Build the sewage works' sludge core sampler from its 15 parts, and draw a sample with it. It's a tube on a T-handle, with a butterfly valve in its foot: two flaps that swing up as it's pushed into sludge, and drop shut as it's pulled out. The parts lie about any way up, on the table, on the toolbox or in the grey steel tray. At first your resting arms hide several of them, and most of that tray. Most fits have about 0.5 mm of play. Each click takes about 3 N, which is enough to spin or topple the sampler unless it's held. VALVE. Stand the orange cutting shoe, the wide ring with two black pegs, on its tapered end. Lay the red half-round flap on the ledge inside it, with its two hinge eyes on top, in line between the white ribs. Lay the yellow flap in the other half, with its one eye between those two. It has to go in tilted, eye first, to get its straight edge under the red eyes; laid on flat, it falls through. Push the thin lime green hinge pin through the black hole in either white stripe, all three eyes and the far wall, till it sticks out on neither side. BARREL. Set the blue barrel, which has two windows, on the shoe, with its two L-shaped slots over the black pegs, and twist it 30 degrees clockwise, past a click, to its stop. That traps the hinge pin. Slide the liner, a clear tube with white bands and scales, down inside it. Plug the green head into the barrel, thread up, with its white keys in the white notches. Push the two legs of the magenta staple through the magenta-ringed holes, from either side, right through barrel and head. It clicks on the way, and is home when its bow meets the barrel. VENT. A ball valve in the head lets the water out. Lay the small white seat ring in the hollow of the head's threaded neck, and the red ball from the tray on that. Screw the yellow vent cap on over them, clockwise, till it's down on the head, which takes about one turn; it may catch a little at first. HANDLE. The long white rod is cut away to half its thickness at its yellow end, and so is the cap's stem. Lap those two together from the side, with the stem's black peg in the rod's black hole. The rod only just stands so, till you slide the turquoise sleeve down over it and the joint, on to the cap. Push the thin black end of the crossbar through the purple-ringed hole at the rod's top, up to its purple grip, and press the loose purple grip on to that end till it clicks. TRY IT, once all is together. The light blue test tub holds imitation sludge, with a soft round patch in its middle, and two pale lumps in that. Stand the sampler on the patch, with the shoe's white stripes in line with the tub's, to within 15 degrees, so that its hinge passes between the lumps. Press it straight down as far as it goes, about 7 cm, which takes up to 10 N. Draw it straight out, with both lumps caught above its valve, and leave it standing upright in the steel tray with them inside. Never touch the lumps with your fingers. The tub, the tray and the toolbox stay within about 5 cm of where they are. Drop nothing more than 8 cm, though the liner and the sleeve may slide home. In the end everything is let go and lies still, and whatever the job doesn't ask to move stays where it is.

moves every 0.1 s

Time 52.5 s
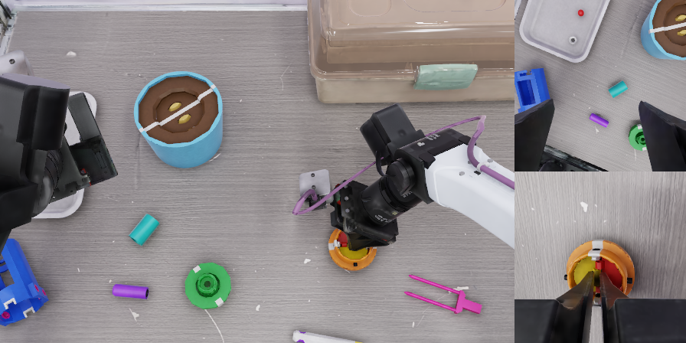C564 R528707314444582486500517598008 L431653325471574561591501542091

R500498510519500497500
R500498510519500497500
R500498511519500497500
R500498511519501497500
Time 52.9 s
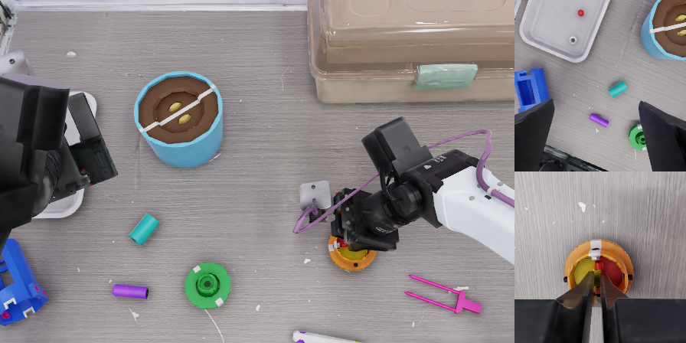C564 R528707314444583495499505600008 L431653325471574561591501542091

R500498511519501497500
R500498511519501497500
R501499507517501497500
R502500503515500497500
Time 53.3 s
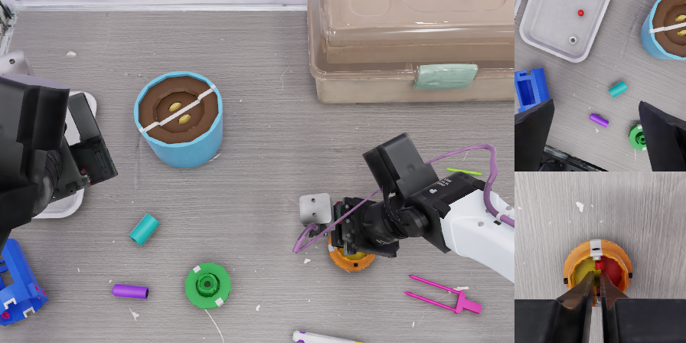C564 R528707314445583505499493600008 L431653325471574561591501542091

R502500504512501497500
R502501504508501497500
R502501505506501496500
R502501505505501496500
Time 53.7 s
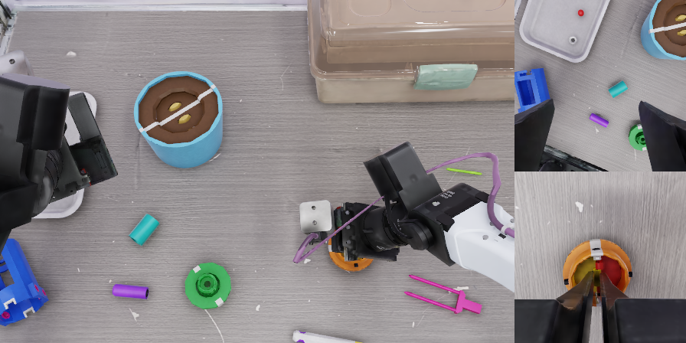C564 R528707314445583509498489599008 L431653325471574561591501542091

R502501504505501496500
R502501505505501497500
R502500505504501497500
R502500505503501498500
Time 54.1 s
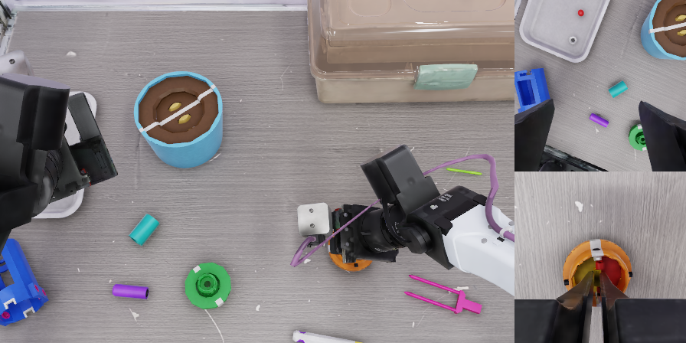C564 R528707313446584510498487599008 L431653325471574561591501542091

R502500504502501499500
R502500504
R502500504
R501500503
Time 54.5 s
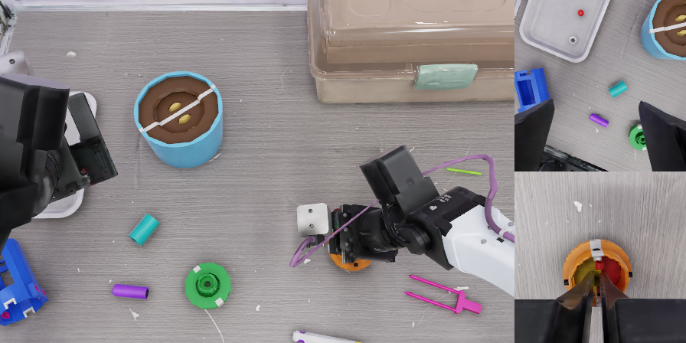C564 R528707314446584511498486599008 L431653325471574561591501542091

R501500503
R501500502
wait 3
R504501496496500495500
R507503492491500491500
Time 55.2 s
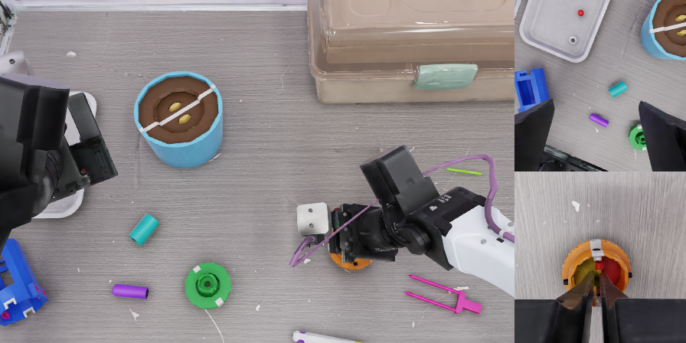C564 R529707314447584511498486599008 L431653325471574561591501542091

R507503492489500488500
R506502492487500487500
R506502491487499487500
R506502491487499486500
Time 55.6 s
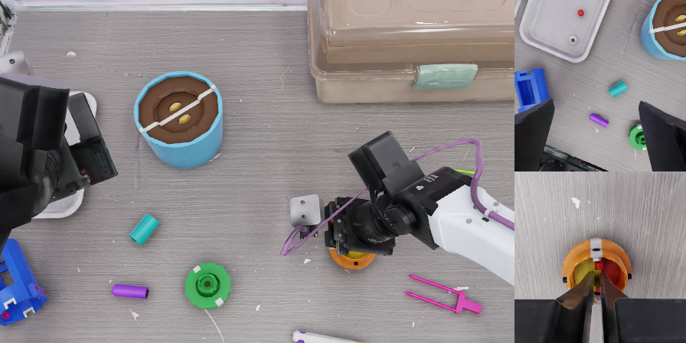C564 R529706315454588504498494600008 L431653325471574561591501542091

R506502490487499486500
R506501489487498486500
R505501489486498487500
R504501488485498488500
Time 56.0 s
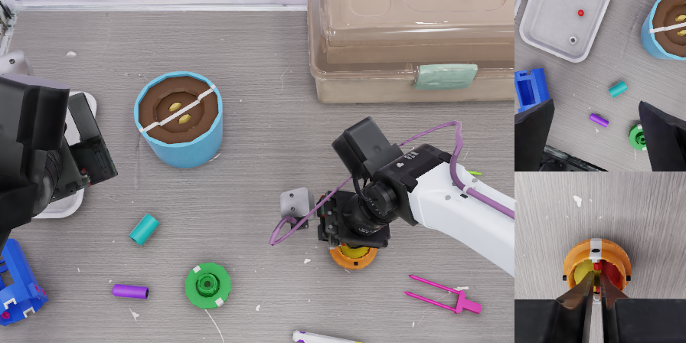C564 R528706315462592495496504600008 L431653325471574561591501542091

R504500488484498491500
R504500487483498494500
R504499487482498495500
R505499487481498496500
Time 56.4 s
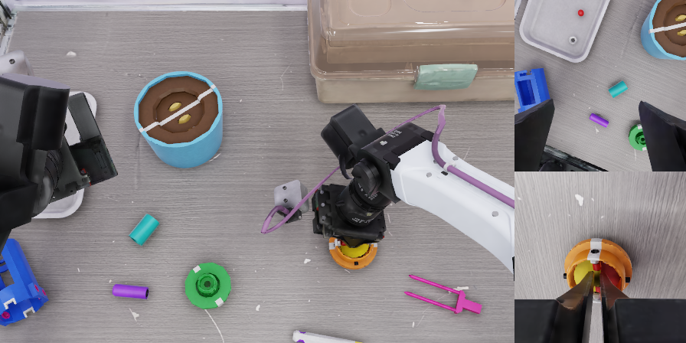C564 R528706315467593485497514599008 L431653325471574561591501542091

R504498486480498497500
R504498486480498498500
R503497486480498498500
R503496487480498499500
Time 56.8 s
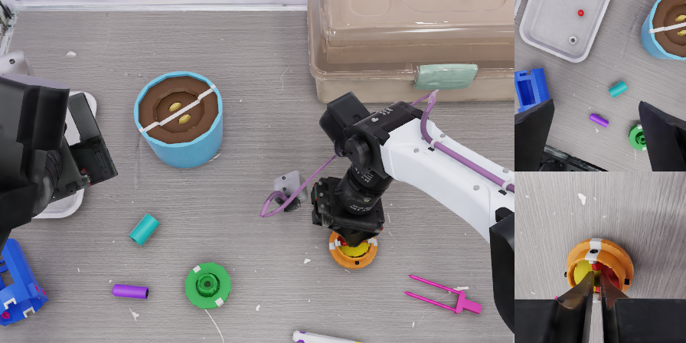C564 R528706316468591473497527596008 L431653325471574561591501542091

R503495487480498499500
R502494487480498499500
R502494487481498499500
R501493487481499499500
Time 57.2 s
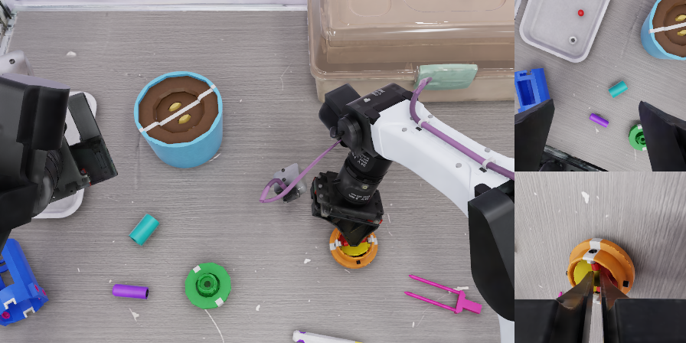C564 R529706316469587462497539592008 L431653325471574561591501542091

R501492489483499500500
R500491491485499500500
R500490492488499500500
R500489493492499501500
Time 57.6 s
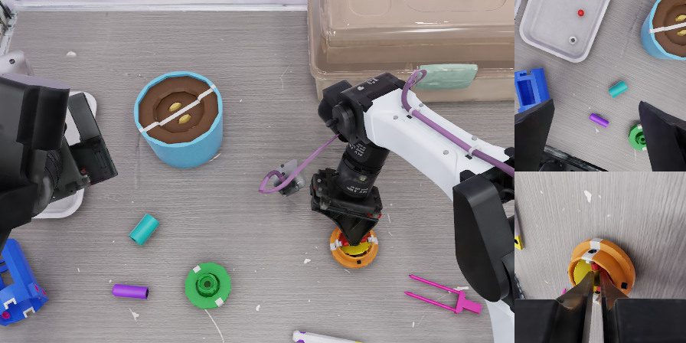C564 R529706316470584454498547588008 L431653325471574561591501542091

R500485492493499501500
R500481491494500501500
R498478493495500502500
R497476494495500502500
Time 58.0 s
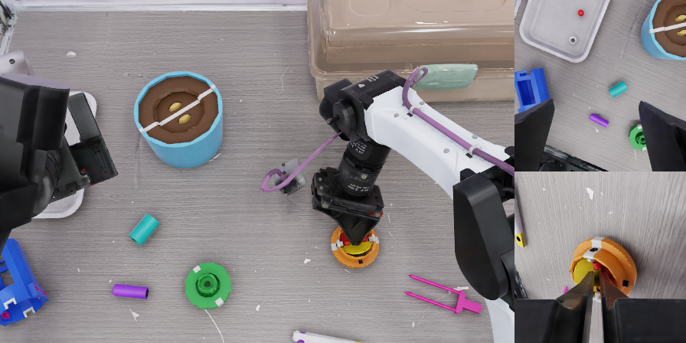C564 R529705316470583454498548588008 L431653325471574561591501542091

R497478494496500502500
R497480494496500502500
R498483493495500502500
R498484493495500502500
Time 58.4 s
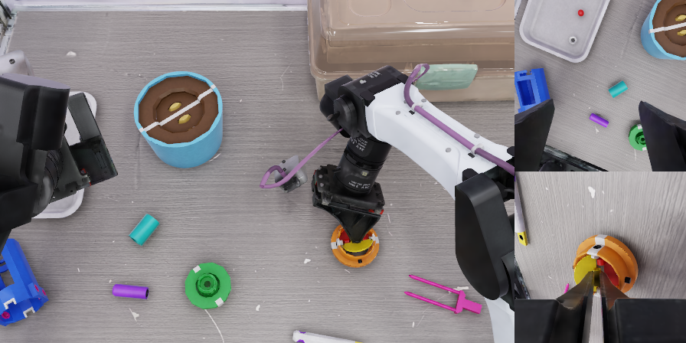C564 R529704317470583454498548588008 L431653325471574561591501542091

R497484493496500502500
R497485493496500502500
R497486492496500502500
R498489492496500502500
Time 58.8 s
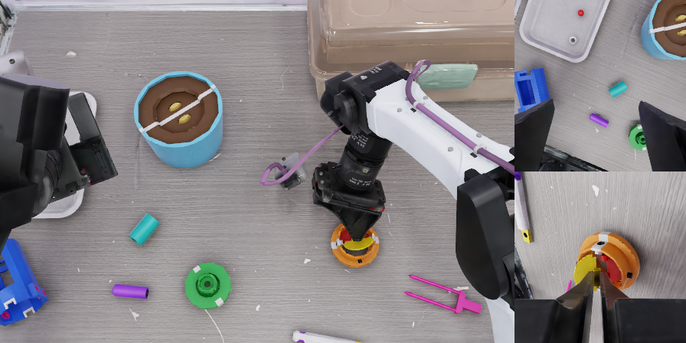C564 R529702317470583453498549587008 L431653325471574561591501542091

R497492493496500502500
R497494495497500502500
R497496498
R498499499
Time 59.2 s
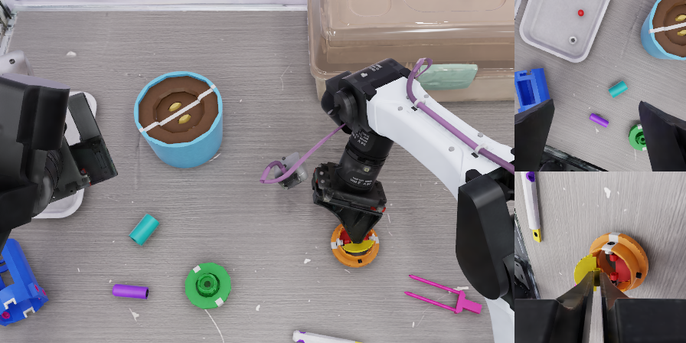C564 R529700315469581450497552586008 L431653325471574561591501542091

hold
hold
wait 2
R502503500500497500500
R504505499498494500500
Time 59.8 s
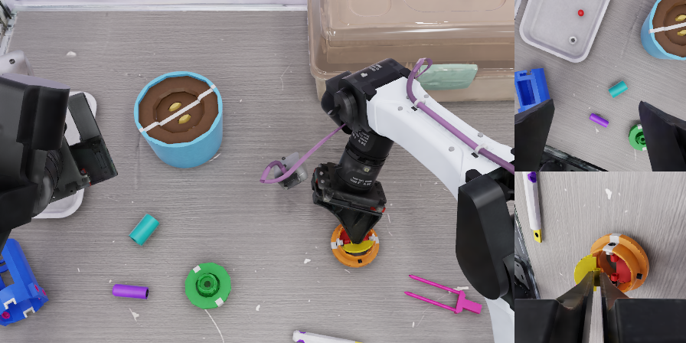C564 R529700315468581450496552586008 L431653325471574561591501542091

R504507501497494499500
R503510502497494499500
R503511502497496498500
R504509500497497497500
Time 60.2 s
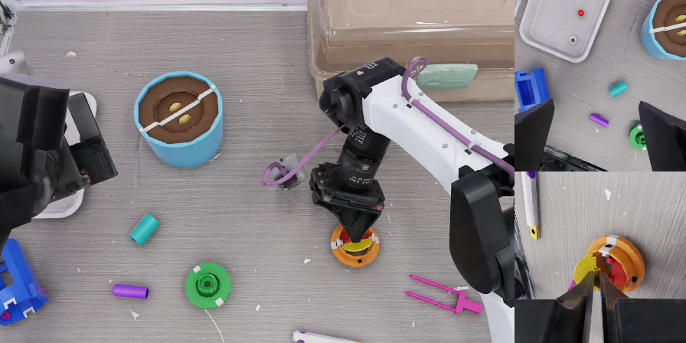C564 R529701316470579447491553585008 L431653325471574561591501542091

R504506499498498497500
R503504500499499498500
R504505499499499497500
R504505499499499497500
R504505499499499497500
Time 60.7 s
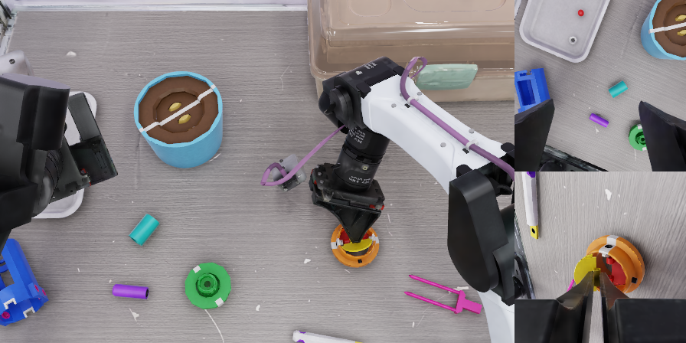C564 R529701316470579447491553584008 L431653325471574561591501542091

R504504499
R503503500
R502501500
hold
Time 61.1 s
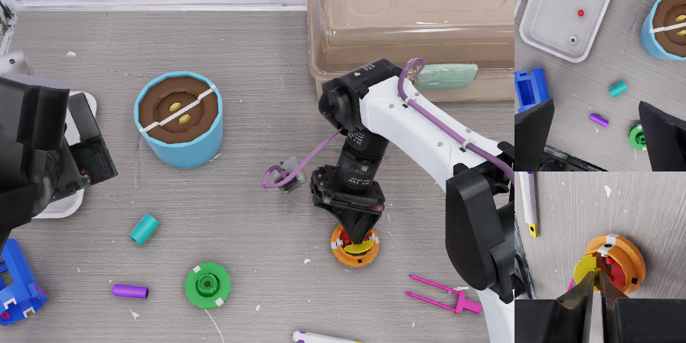C564 R529702316472579446491554584008 L431653325471574561591501542091

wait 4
R499501500
R499503500499501501500
R499505501
R500506501
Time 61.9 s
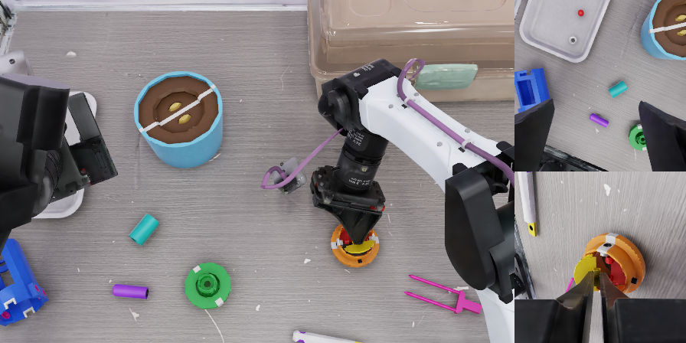C564 R530702316473579445491554583008 L431653325471574561591501542091

R500507501498501501500
R500507501
R500506501
R500504501
